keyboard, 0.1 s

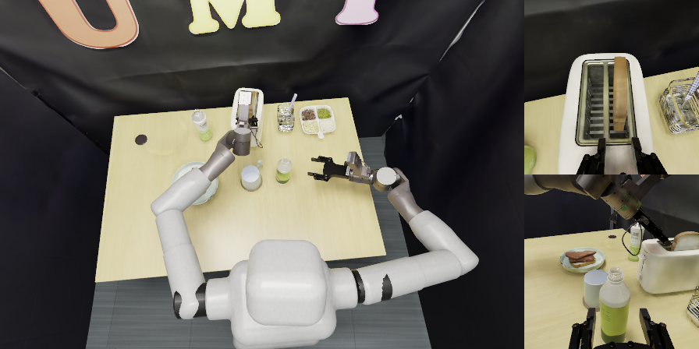R 184 1017 414, -94 20 26, 27 0 96, 53. L -67 1041 648, 8 64 76, 99 0 -11, 30. Camera 1234, -1 94 35, 100 1 0

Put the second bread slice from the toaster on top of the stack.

L> s1
